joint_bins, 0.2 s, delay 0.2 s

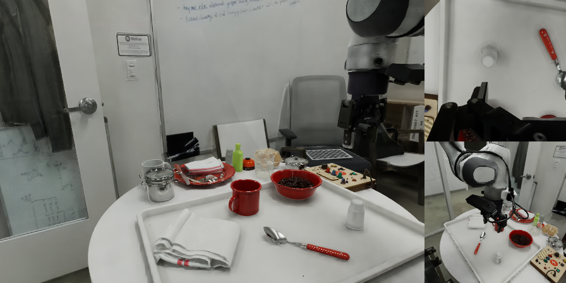R joints -4 7 -6 -144 5 150 -15, 456 -76 238, -2 3 -100, -3 100 3, 84. Camera 132 485 407, 85 -47 -26, -49 -87 -4

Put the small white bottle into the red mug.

120 149 133 136 132 141 122 255
